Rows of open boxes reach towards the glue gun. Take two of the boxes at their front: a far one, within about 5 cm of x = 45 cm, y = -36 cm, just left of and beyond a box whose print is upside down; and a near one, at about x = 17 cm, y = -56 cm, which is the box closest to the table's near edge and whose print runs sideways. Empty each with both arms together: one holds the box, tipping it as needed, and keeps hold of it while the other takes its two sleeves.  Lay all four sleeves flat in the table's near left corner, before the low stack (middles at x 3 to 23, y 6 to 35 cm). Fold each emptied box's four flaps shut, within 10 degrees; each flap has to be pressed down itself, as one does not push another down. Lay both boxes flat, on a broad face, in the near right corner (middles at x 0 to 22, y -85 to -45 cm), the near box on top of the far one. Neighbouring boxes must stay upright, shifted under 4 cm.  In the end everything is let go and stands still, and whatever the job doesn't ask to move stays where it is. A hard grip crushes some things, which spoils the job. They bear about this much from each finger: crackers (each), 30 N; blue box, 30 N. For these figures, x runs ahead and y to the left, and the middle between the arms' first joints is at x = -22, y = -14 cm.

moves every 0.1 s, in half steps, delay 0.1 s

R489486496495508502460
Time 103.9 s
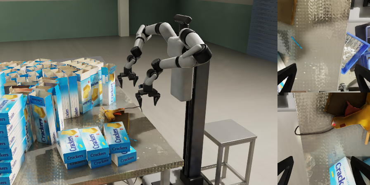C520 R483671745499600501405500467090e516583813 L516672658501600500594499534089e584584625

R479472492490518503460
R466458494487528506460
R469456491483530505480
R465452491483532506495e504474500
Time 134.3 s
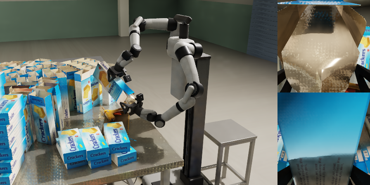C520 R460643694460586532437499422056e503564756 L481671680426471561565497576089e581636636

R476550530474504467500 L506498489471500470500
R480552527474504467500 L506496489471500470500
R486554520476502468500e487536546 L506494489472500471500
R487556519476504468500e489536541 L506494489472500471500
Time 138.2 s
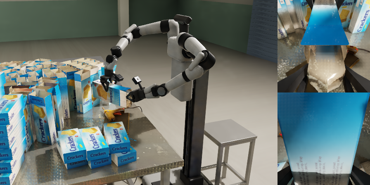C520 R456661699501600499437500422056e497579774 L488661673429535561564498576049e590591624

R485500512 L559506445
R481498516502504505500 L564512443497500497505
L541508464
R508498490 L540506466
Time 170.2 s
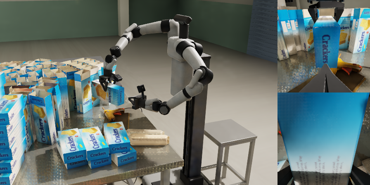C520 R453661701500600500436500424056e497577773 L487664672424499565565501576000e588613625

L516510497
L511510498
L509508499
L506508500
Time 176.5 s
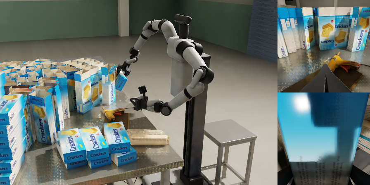C520 R461683838451586489417450476056e530575819 L489666671424500565565501576000e589613625

R471544528493498519500
R477554545496500516500
R475564514495498513500
R460564494494498515500
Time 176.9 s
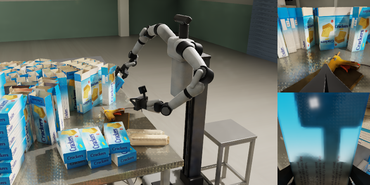C520 R454689844440579485424438478056e522587818 L489666671424500565565501576000e589613625

R479548488496496505500
R498538489
R497526501502498501500e502524505
R496516500502500501535e507514511
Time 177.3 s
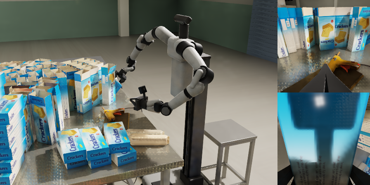C520 R448697842436575482428433479056e518598815 L489666671424500565565501576000e589613625

R514518503501500496535
R525516518507500494523
R524512515506500496505
R535518519507500494500
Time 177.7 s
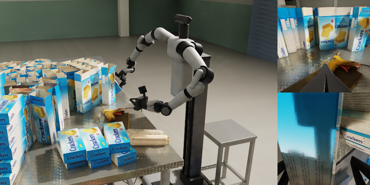C520 R449699842436575482428434480090e518600816 L489666671424500565565501576000e589613625

R546526521506500489500
R547526517506498489500
R541518517505498491500e517496517
R536514518505500493500e518494520
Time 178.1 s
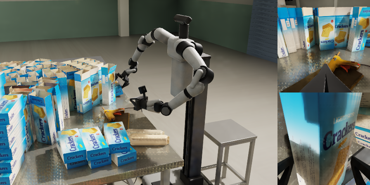C520 R456703844440578483425438479090e520600817 L489666671424500565565501576000e589613625

R531512520507500494500
R532514518507500492500
R522506515505500493500
R520504514505500493500
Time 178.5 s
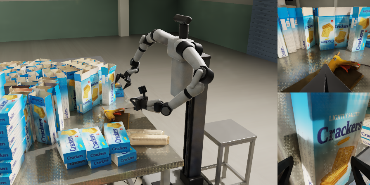C520 R460704846443580484423440478090e522599819 L489666671424500565565501576000e589613625

R517504511504500495500
R519506507504498495500
R516504508504498495500
R516504510504500495500
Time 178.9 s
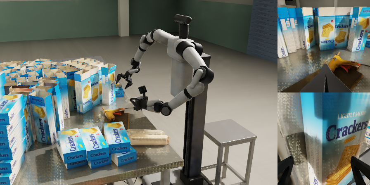C520 R463705846445582485421443478090e522598820 L489666671424500565565501576000e589613625

R514502509e510492512
R509502505e509494510
R510504512
R512506513506498496500
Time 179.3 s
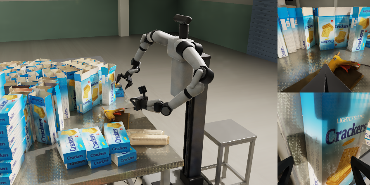C520 R463705845445582484421443478090e523598821 L489666671424500565565501576000e589613625

R507504509
R506504507
R504502506
R505502504
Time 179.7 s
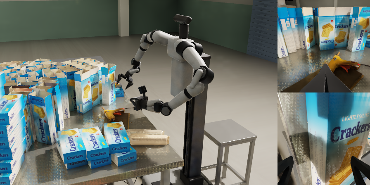C520 R464705846446583485420444477090e523598821 L489666671424500565565501576000e589613625

R503502503
hold
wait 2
R502472501
R504446501
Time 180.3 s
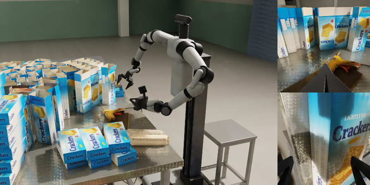C520 R465705847447584485420445476090e524596821 L489666671424500565565501576000e589613625

R496414505497502503500
R484398503494504504500
R484416490485504501500
R483438477475504497500
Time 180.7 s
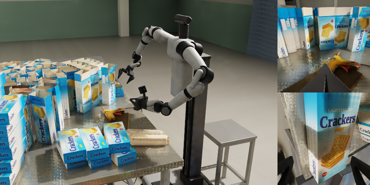C520 R467691848448584484419446477090e527585822 L489666671424500565565501576000e589613625

R480464463467504496500
R472472460463504497500
R472480460463504495500
R481490453462502492500
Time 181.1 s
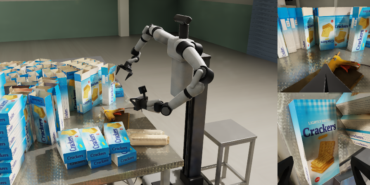C520 R463683842451581468416446491090e527584822 L489666671424500565565501576000e589613625

R480490450460504494500
R478486456460504494500
R480486456462502492500
R478486456462504494500
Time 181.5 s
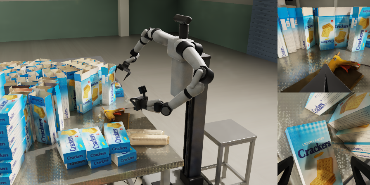C520 R460681834455573449413451507090e525591822 L489666671424500565565501576000e589613625

R480488456462504494500
R483492460462504494500
R486498463462504494500
R488504468462502494500
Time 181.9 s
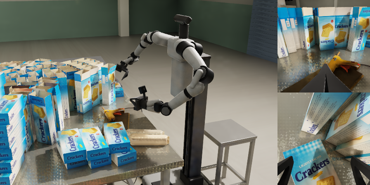C520 R456678827457560433411460521090e524599822 L489666671424500565565501576000e589613625

R490508469462502494500
R491512471463504495500
R491512473464506493500
R489512472462506492500
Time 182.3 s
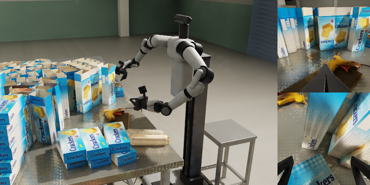C520 R454679822458544420410471532090e524609822 L489666671424500565565501576000e589613625

R490510471460504492500
R491510473464504493500
R494508483478504496500
R492504486480504497500
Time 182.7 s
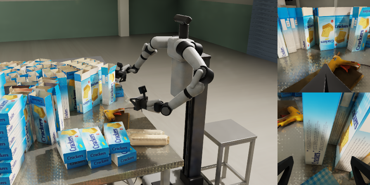C520 R453682817459527413409486538090e525618820 L489666671424500565565501576000e589613625

R487498489479504499500
R487498489481506499500e513528500
R493504489482504498500e516526502
R500508489484502496500
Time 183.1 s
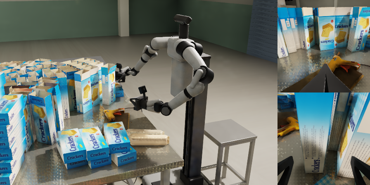C520 R451681815458516411409492542090e526622819 L489666671424500565565501576000e589613625

R498506489484502496500
R493504489484504498500
R491498497489504500500
R494496500495504502500
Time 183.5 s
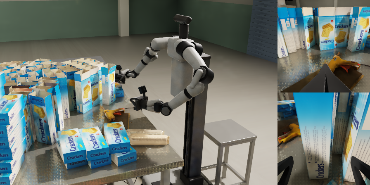C520 R451683812458509410409499542090e527626819 L489666671424500565565501576000e589613625

R493492502e509504505
R493492502
hold
hold
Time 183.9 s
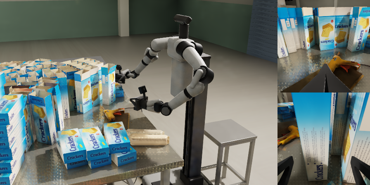C520 R451683813457507410410499543090e528627819 L489666671424500565565501576000e589613625

R495496502
R496496500
R496496500
R497498501
hold
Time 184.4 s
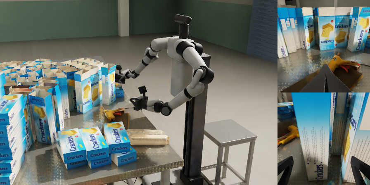C520 R450683813457507410410499543090e528627819 L489666671424500565565501576000e589613625

hold
hold
R498500476500496500500
R495500449500494500500
R492502435500490500500
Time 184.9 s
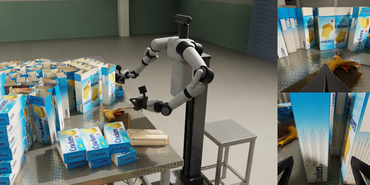C520 R450683810457507410410500543090e528627819 L489666671424500565565501576000e589613625

R486494446501492503500
R481488453500494504500
R490496458499494502500
R496496477
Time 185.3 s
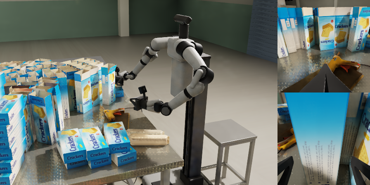C520 R448683800461508408408500539090e527625819 L489666671424500565565501576000e589613625

R494496481499496502500
R495500479
R489496477e504506501
R492498480e506506502
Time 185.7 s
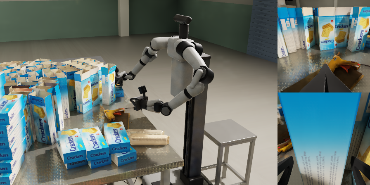C520 R447683796463507407407499537090e526625819 L489666671424500565565501576000e589613625

R499500485500498500500
R504508489
R500506487501496498500
R499502487
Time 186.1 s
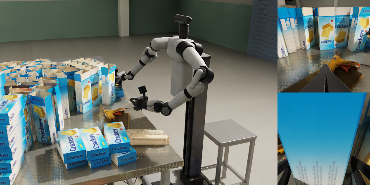C520 R445683794464508407407499536090e527625819 L489666671424500565565501576000e589613625

R497498486
R497498490498498499494
R500500494498498499494
R500500494500498500489
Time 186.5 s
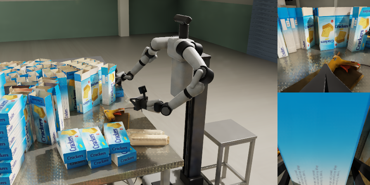C520 R445683792465507407406499535085e526625818 L489666671424500565565501576000e589613625

R500498496500500500489
R500498496499498502489
R501500498500500500489
R500496496499500502489
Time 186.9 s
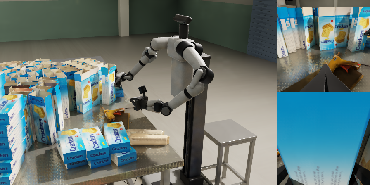C520 R445683792465507407406500535068e526625818 L489666671424500565565501576000e589613625

R500498500499500502489
R499498502500500500489
R499498502500500500489
R498498499500500500494
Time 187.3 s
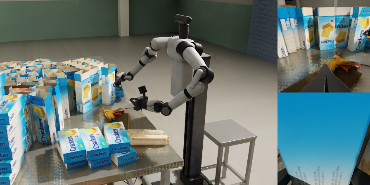C520 R445683792465507407406500535056e526626818 L489666671424500565565501576000e589613625

R499498502500500500494
R499498502500500500494
R499500502500500500505
hold
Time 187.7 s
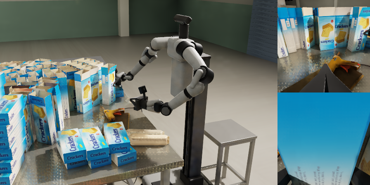C520 R445683792465507407406500535056e526625818 L489666671424500565565501576000e589613625

hold
R508486484502498501500
R519472471504498501500
R525458460507498505500
R525458462509498503500
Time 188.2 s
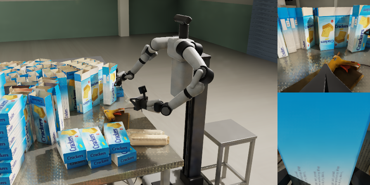C520 R448680787467509406406499533056e526619821 L489666671424500565565501576000e589613625

R519468473508496503500
R510472461507496505500
R506474444509496505500
R510474440507492505500
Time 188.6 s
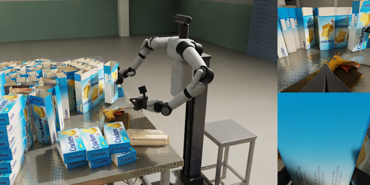C520 R452675779468514406405497532056e526608824 L489666671424500565565501576000e589613625

R502478443509494505500
R498486437511496504500
R500486425509494503500
R499486427509494503500
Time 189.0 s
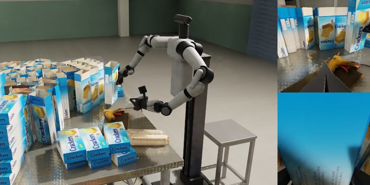C520 R453672765472519406404493527056e524603824 L489666671424500565565501576000e589613625

R498486429509494503500
R499486427509494505500
R498490454505496504500
R499490451503496503500
